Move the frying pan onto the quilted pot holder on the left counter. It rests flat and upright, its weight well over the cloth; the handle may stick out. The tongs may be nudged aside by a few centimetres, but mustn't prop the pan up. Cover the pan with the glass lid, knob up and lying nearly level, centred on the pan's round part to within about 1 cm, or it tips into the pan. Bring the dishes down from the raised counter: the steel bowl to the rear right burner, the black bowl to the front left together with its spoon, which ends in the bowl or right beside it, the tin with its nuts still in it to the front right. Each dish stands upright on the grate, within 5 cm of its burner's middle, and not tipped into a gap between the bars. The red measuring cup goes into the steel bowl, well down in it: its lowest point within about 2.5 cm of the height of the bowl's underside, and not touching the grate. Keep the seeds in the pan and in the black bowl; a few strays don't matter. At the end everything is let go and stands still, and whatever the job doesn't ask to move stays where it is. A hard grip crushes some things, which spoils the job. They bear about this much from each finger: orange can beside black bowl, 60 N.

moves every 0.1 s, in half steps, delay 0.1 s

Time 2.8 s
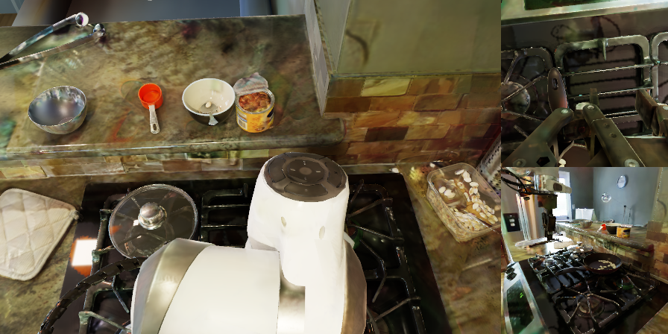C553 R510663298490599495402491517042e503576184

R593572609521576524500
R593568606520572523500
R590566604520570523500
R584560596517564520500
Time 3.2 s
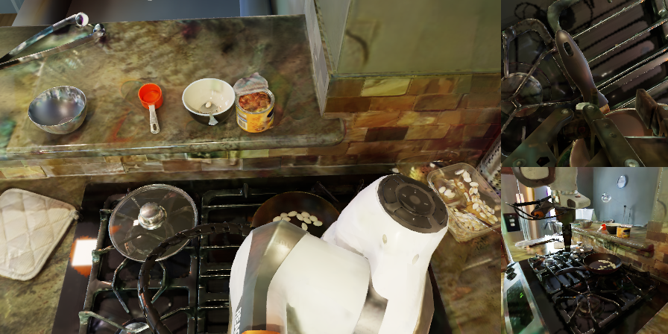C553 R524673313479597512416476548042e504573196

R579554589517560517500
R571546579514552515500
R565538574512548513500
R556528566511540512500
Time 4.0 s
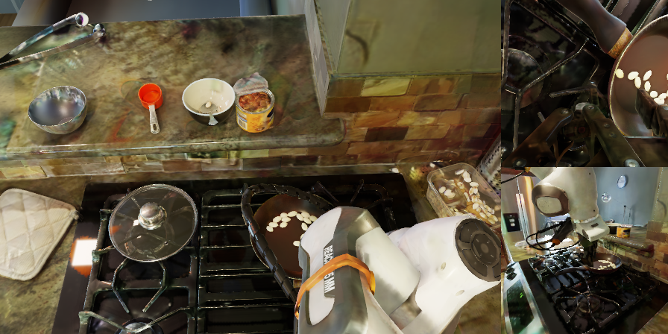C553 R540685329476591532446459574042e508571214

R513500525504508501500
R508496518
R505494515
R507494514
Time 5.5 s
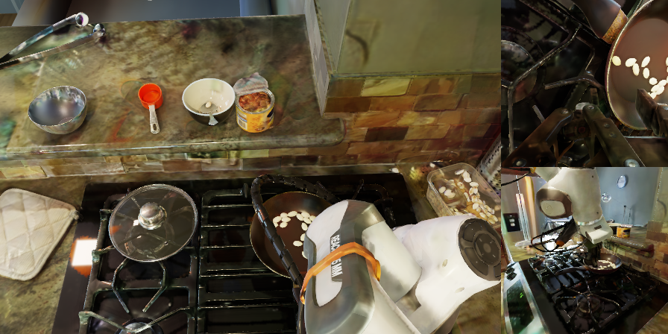C553 R542685333476591535449458575042e509572218

R486550509
R484566512
R485568511
R486564509
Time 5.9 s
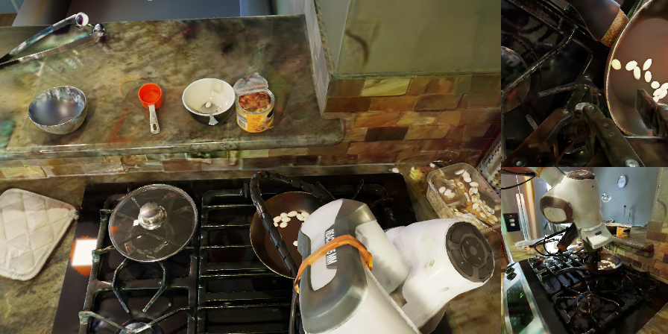C553 R540692335476590536450457575042e509572222

R489550506
R492538506
R493528507
R495522509
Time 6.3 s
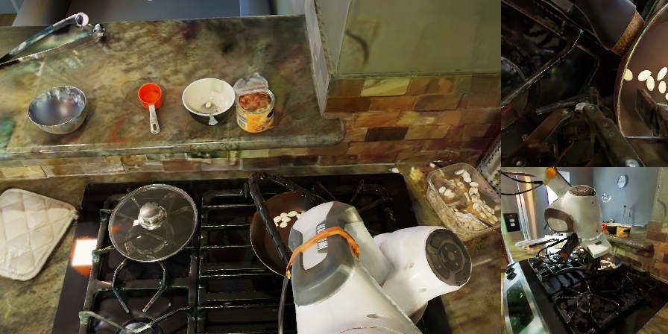C553 R538699336476591535450458576042e509573228

R496514507
R498508506
R499504504
hold
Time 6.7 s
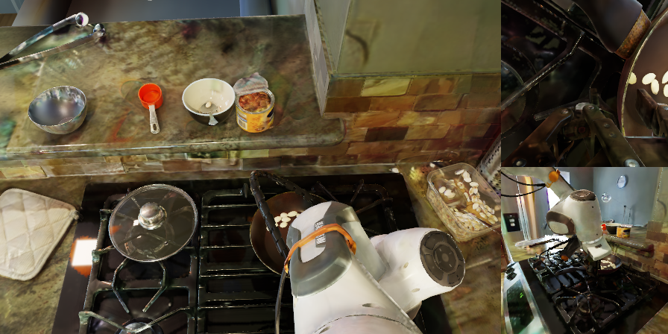C553 R538701337476591535450458576042e509574231

hold
hold
R499500499500500500460
R501500499500500500460
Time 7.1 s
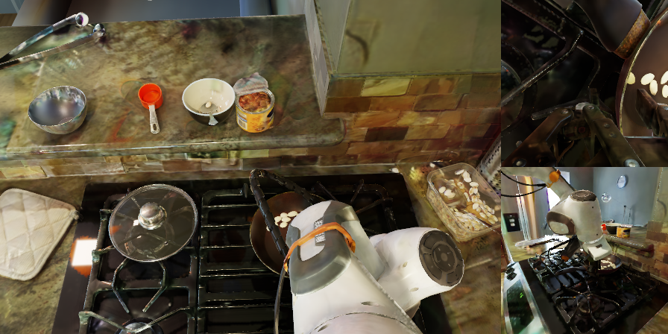C553 R537701338476591535449458575040e509574231

R503500497500500500461
R503500497500500500471
R503500497500500500481
R501500499500500500491
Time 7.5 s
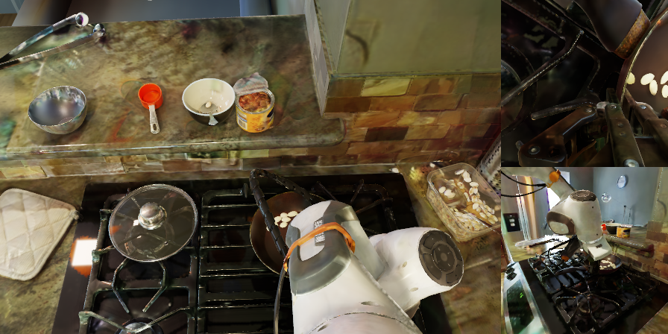C553 R538701338476591535449458575006e509574231

R500500497500500500495
R500500497500500500495
R500500497500500500495
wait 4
R499480499
R497458497
R489438498
R479422497
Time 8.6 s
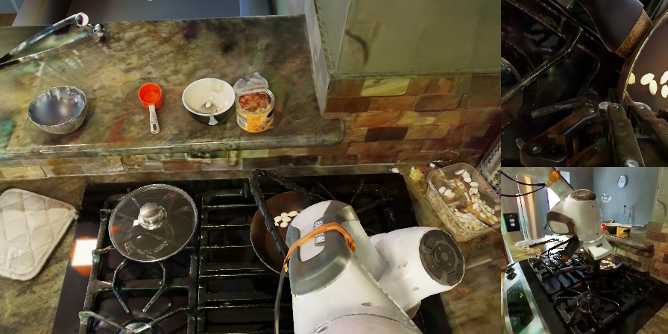C553 R538699338477591535448458574005e509573229

R470424495
R467430492
R473444492
R480458490
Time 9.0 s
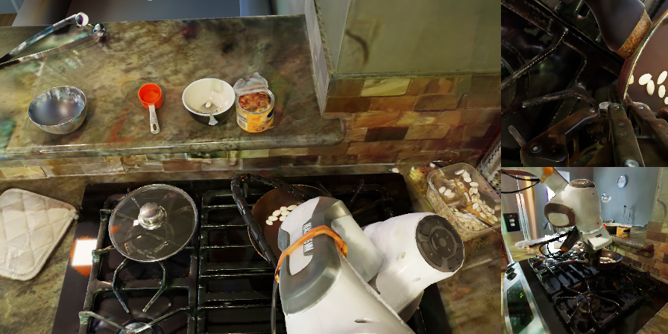C553 R536692339478591535447459574005e509573225

R484466488
R487472488
R488472489
R487472491
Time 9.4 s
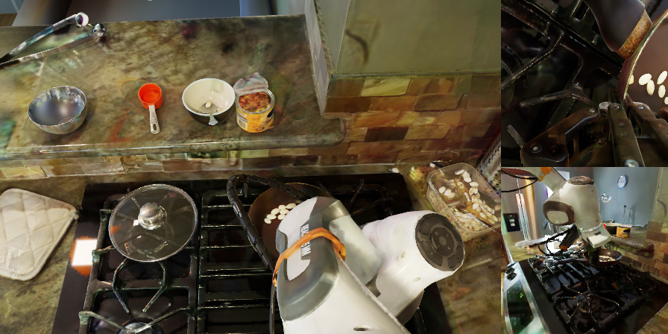C553 R535692338478591535448459575005e509572223

R488472492
R491480495
R496490496
hold
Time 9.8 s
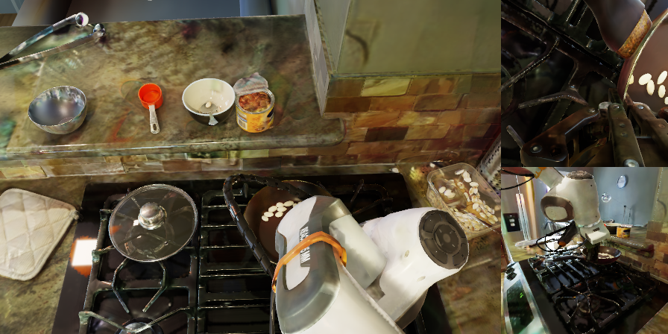C553 R534688337476590536449457574005e508572220

R501504499
R501506501
R503504503
R502504504
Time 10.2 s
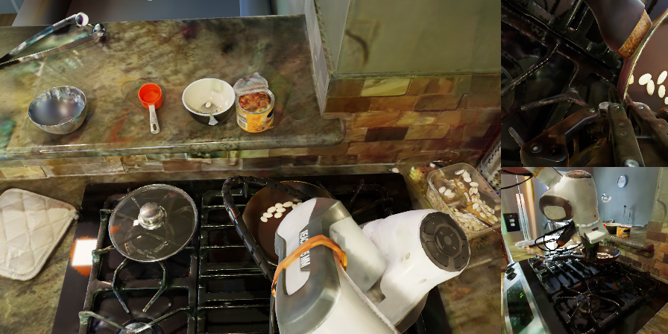C553 R533688336476591535449457575005e508572219

R503502505
R503502505
R503502505
R503502505
R503502505
R483500498
R464496492
R421490478500496500495
R385482464501494501495
R350472450504492501495
R330464438507492501495
